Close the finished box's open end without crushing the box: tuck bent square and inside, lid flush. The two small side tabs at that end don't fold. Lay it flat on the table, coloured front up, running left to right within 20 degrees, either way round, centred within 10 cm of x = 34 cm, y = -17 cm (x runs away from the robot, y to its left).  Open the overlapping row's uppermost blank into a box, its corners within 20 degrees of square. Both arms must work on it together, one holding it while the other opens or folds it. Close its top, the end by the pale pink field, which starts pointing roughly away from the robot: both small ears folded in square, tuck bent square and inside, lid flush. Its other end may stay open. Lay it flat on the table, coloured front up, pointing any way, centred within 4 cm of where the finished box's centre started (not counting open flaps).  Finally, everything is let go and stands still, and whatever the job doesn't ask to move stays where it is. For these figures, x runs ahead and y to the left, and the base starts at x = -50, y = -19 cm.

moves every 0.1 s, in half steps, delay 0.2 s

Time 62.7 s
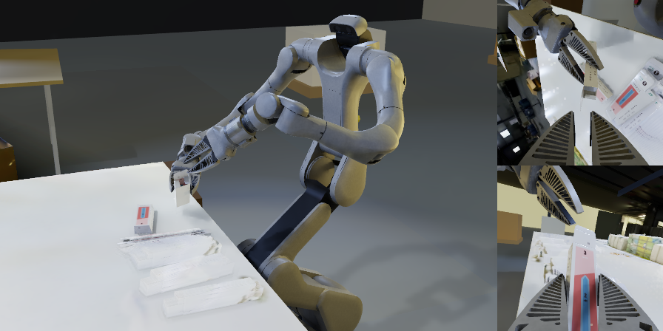C520 R450678670501512401401484498054e513653810 L457654657426562528540573444025e598620632 E500527

L474512508
L487504501499500502475
L495502496497500500475
L498502496498500499493
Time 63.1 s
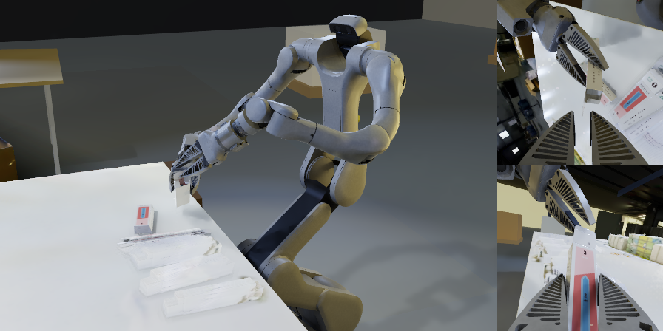C520 R450678670501512401401484498054e513653810 L451657659426562528540572443016e593621633 E500527

L498502496
L501502496
hold
L501502498514496505499
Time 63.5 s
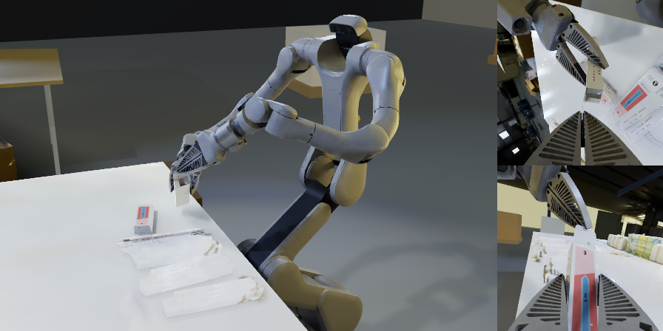C520 R450678670500512401401484498054e513653810 L451657659426562527540572443001e593621634 E500527

L500502500529492511499
L500506500535490513499
L500508500535490513499
L501510498538490513499
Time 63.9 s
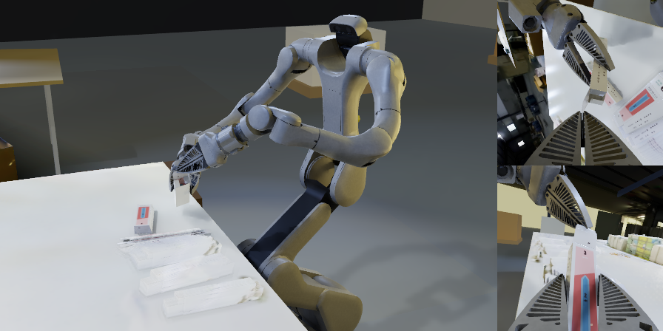C520 R450677670500512401401484498054e513653810 L451657660423555532537580453001e596624635 E500527

L501510498538490513499e531528515
L502508501538490513499e528528516
L502508501536490511499
L500510500536490511499
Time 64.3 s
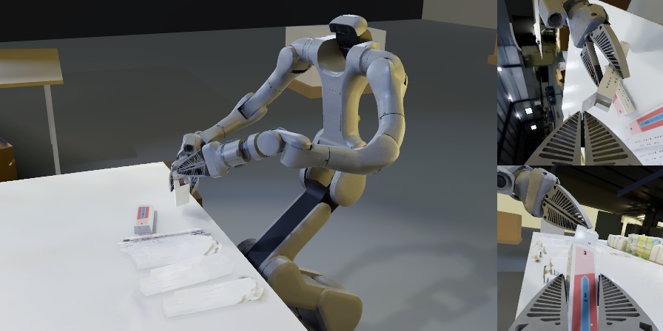C520 R450677670500512401401484498054e513653810 L450657661416537539530592476001e602631638 E500527

L500510503538490513499
L500508503538490513499
L499508504537492514499
L499508504537492514499
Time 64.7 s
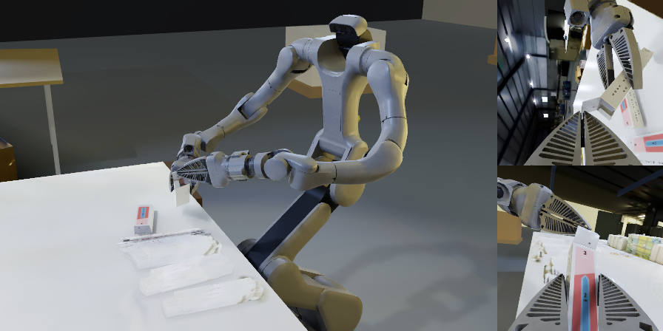C520 R450678670500512401401484498054e513653810 L450657661411520541522598501001e606637642 E500527

L500508503538492513499
L502506501522494506499
L502504501509498501499
L501502498503498500514
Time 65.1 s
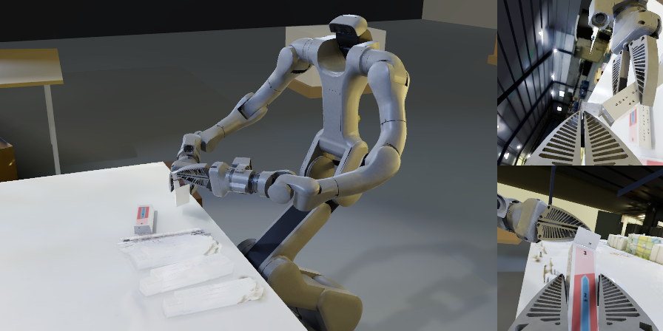C520 R450678670500512401401484498054e513653810 L450658662408502539513596525001e606642647 E500527

L500500497500498500511
L501500498500500500508
hold
hold
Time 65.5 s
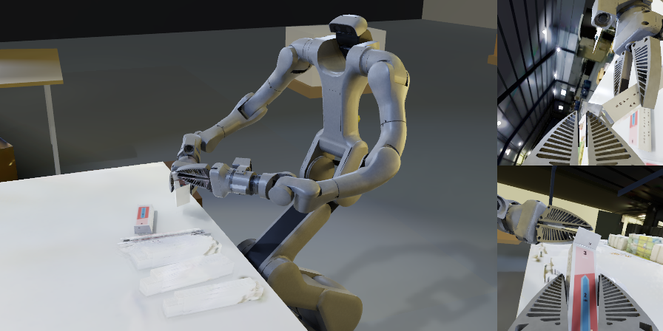C520 R450678670501512401401484497054e513653810 L450658662408501538512596527011e606643648 E500527

hold
L501494496485504494511
L501490491469506488511
L498484489464508489506
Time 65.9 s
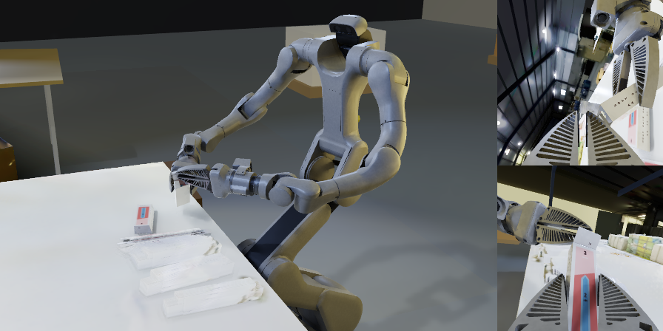C520 R450678670501512401401484497054e513653810 L450659662408503539513596525013e606642647 E500527

L498488493464508489500
L499492494462508487500
L498492493461508486500
L498492493462508487500
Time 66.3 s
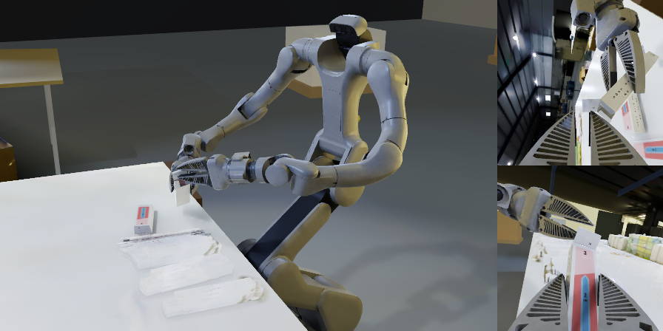C520 R450678670501512401401484498054e513653810 L450658661411520541523597502021e606637642 E500527

L496488492462508487500
L496492492476504492500
L496490492491500499500
L500502497
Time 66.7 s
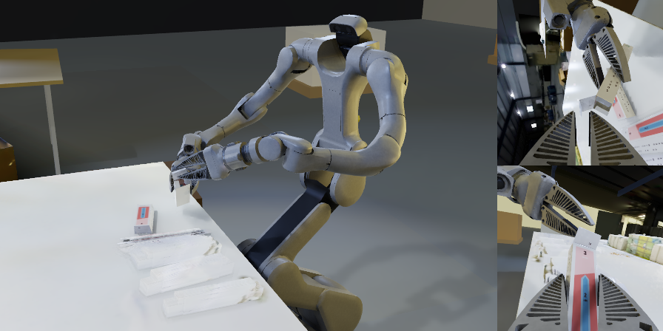C520 R450678670501512401401484498054e513653810 L450657661416538539531592477021e603630637 E500527

hold
hold
L500504497
L501504498
